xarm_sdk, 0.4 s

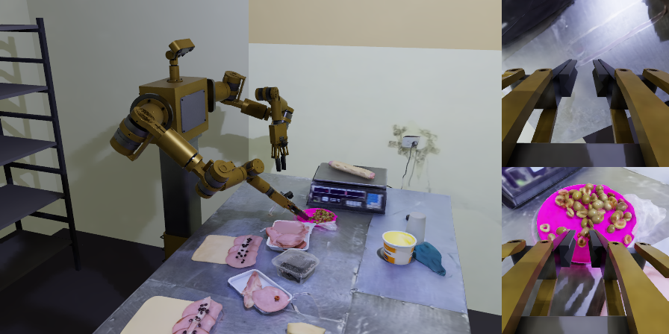R 548 34 22, 60 47 -65, 62 -78 0, 19. L 369 275 147, 13 -7 -99, -47 -88 0, 22. Camera 932 -1743 914, -32 88 -34, 94 34 0
right.set_servo_cartesian([548.0, 34.3, 21.7, -179.9, -49.6, 38.4])
right.set_gripper_position(175)
left.set_servo_cartesian([368.5, 274.7, 147.0, 179.9, -8.6, -28.2])
left.set_gripper_position(208)

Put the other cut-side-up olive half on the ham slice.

right.set_servo_cartesian([548.0, 34.3, 21.2, -180.0, -49.5, 38.5])
right.set_gripper_position(107)
left.set_servo_cartesian([368.5, 274.8, 147.0, 179.9, -8.6, -28.2])
left.set_gripper_position(220)
